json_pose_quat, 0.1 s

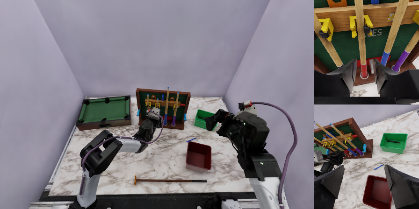R 280 -278 329, 96 7 -27, -3 -94 -35, 90. L 471 -20 135, 95 -31 0, -31 -95 -1, 34. Camera -96 -5 840, 68 -2 -73, -2 -100 1
{"right": {"position": [0.280, -0.278, 0.329], "rotation": [0.133, -0.788, 0.118, -0.589], "gripper": 0.090}, "left": {"position": [0.471, -0.020, 0.135], "rotation": [0.108, 0.700, -0.113, 0.697], "gripper": 0.034}}

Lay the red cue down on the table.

{"left": {"position": [0.482, -0.021, 0.134], "rotation": [0.106, 0.702, -0.113, 0.695]}}
